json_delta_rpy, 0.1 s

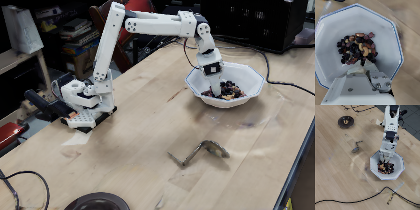R 209 173 40, 17 15 -97, 56 -83 -3, 10. Camera 464 -387 430, -49 66 -57, 83 56 -7

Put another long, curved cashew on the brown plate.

{"arm": {"position": {"x": 0.7, "y": 0.2, "z": -0.1}, "grip": 0.08}}
